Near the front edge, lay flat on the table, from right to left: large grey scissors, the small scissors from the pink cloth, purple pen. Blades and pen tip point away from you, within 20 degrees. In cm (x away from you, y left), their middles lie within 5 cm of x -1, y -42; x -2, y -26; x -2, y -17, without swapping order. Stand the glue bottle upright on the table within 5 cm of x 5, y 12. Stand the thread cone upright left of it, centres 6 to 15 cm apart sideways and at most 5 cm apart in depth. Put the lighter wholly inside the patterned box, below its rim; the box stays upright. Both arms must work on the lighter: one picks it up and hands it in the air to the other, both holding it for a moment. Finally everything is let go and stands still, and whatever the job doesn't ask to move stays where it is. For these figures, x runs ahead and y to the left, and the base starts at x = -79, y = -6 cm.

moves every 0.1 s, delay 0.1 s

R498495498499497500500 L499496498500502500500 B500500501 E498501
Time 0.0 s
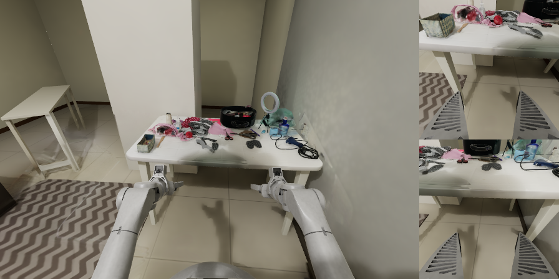C530 R573659409506564576600498495119e556602263 L453657413502562578600497499119e439602264 E500530

R496490497498494500500 L499492497499503500500
R493481495496489500500 L497486494498505500500
R492475494495485500500 L496481493498507500500
R494470494495484499500 L492474492499508501500
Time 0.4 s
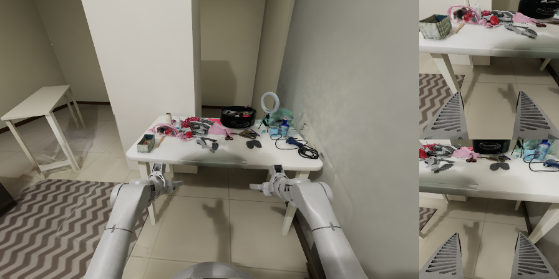C530 R570655407496568574600499506119e562602265 L453653411507563577600497494119e435601264 E500530

R495470493495484498500 L491472490499509501500
R495469493495484498500 L491471490498510501500
R496469494495484497500 L490471490498510502500
R497469494495484497500 L490470490498510502500
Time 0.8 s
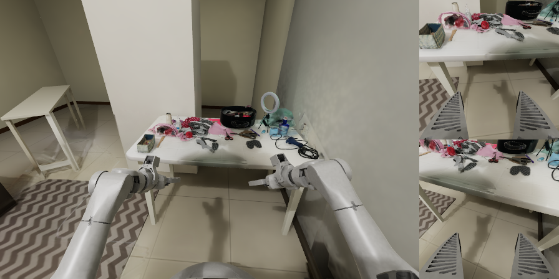C530 R565643403478574564594499533119e580596273 L451641406518565573598497478119e422596266 E500530

R498468495496484497500 L490471490498510502500
R499468495496484496500 L490471491498509502500
R498469495495485496500 L490471491499509502500
R499468496496485496500 L490471491499509502500
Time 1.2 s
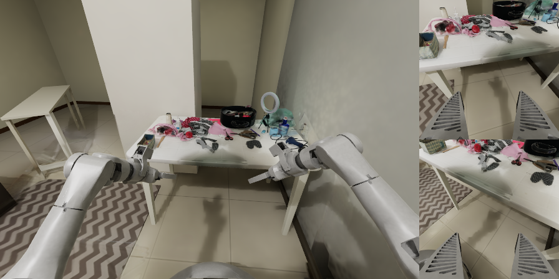C530 R560633399467579551584500555119e596586282 L449630402527568568594498465119e410589269 E500530

R500466497497485496500 L490473491498509502500
R499467498497486496500 L490473492498508502500
R499466499498487497500 L490472492499508502500
R497466500499487497500e519460519 L491472491499509502500
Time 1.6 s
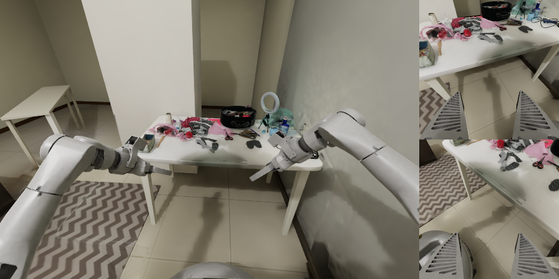C530 R558622396461584538570501571119e606572291 L446620398535570563588498453119e399578271 E500530

R497469499498487496500e516460519 L491473492499509502500e472463501
R499466501499487496500 L490474494499508502500e475464501
R497464502500487497500 L488476495500507503500
R497471502500489497500 L493482495500506502500
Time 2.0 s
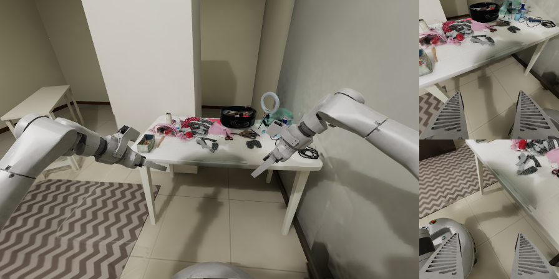C530 R555615393459587527557501582119e610560296 L444611395540571557583499444119e391567271 E500530

R498476502500492497500e505471511 L495487496500504501500
R499485503501496499500e505479506 L498493498
R502487507 L500497500e496492500
R502496503 Le497494500
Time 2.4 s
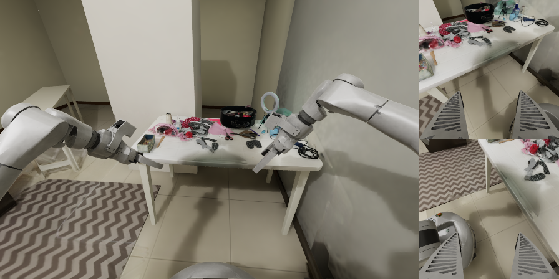C530 R554608393459589522549500587119e612552300 L443607393542572555580499440119e388562271 E500530

R500498501 L497500501
R499498501
R499498501
hold
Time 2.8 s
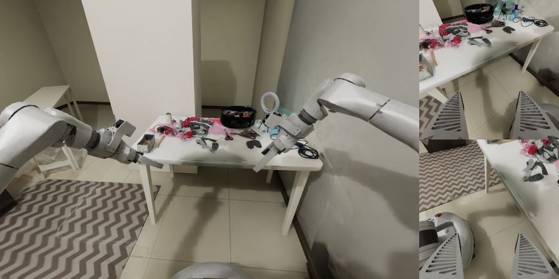C530 R554608393459588523549500587119e612551300 L443607393542572555580500440119e387560271 E500530

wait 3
B505500500
B510500500
B515500500
B519500500
B521500500
B521500500
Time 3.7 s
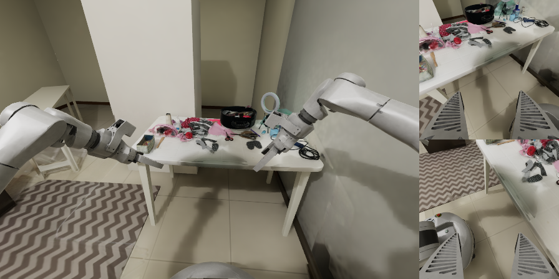C529 R553607395459588523548500588119e612551302 L442607394542572556580500441119e387560271 E500530

B522500500
B522501500
B522501500
B522501500
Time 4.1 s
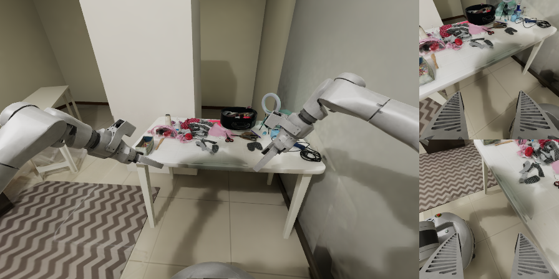C530 R553609396459588522547500588119e612553304 L441609394541572556581500442119e388562270 E500530

B522501500
B522501500
B521501500
B521501500
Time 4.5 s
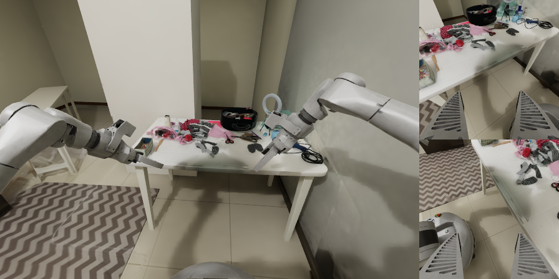C530 R553607397459588523548500588119e611551304 L441607396542572556580500441119e387560273 E500530

B521501500
B522501500
B522501500
B522501500
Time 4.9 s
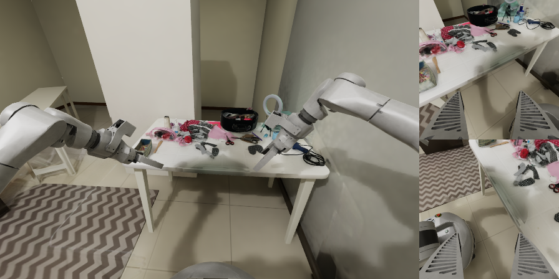C529 R553606393459588523548500588119e611550300 L441605392542572556580500440119e387559270 E500530

B522501500
B522501500
B522501500
B522501500
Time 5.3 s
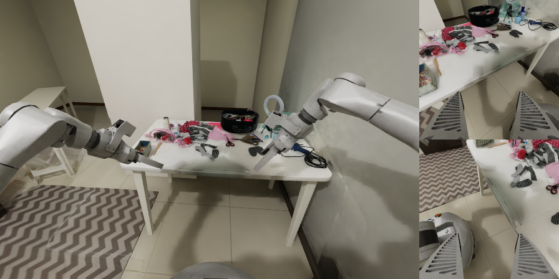C530 R555610394459588522547500588119e613554302 L443609393541572556581500441119e389563270 E500530

B522501500
B522502500
B521502500
B521502500
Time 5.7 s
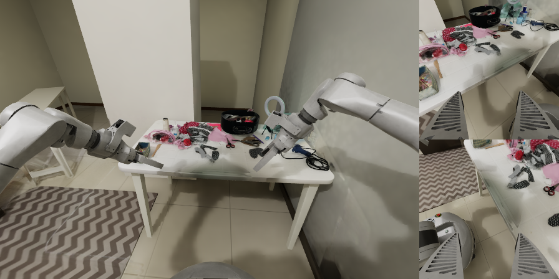C529 R555608395459588522548500588119e614552303 L443608394541572556581500441119e390561271 E500530

B521502500
B522502500
B522502500
B522502500
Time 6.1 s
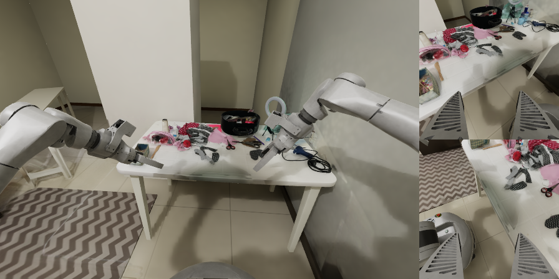C529 R554611394459588522547500588119e613554302 L442610392541572556581500441119e389564269 E500530

B522502500
B522502500
B522502500
B522502500
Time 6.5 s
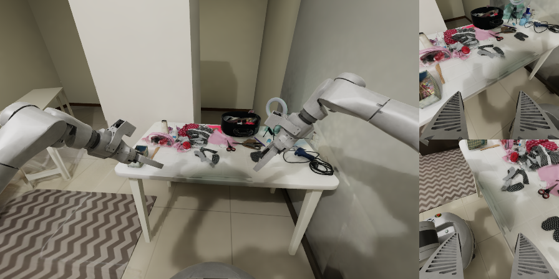C530 R554610395459588523548500588119e613554303 L443609394542572556581500441119e388563271 E500530

B522502500
B522502500
B522502500
B521502500
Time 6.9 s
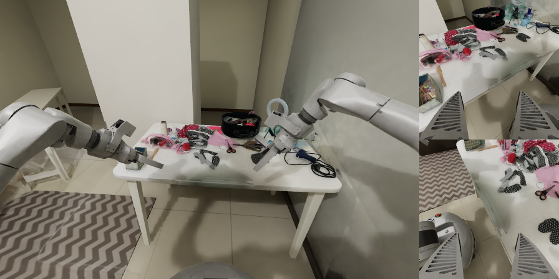C530 R554609396459588523548500588119e612553303 L442609396542572556580500440119e387562273 E500530

B521502500
B521502500
B522502500
B522502500
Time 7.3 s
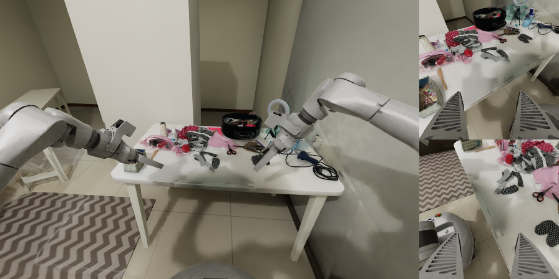C530 R550610397459588523548500588119e608554304 L438610396542572556580500440119e383563274 E500530

B522502500
B522502500
B522503500
B522503500
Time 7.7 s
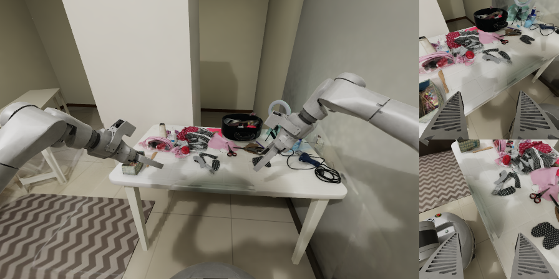C530 R556610388459588523548500588119e613554295 L444610388542572556580500440119e389563265 E500530

B522503500
B522502500
B522502500
B522502500
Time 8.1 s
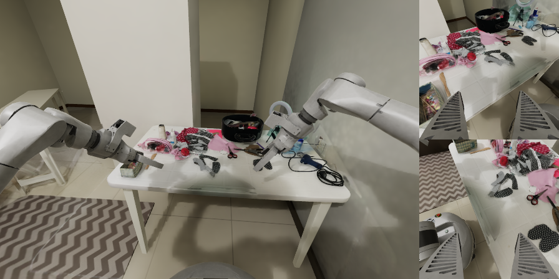C530 R554611394459588523548500588119e612555301 L443611393542572556580500440119e388564271 E500530

B521502500
B521502500
B521502500
B522502500
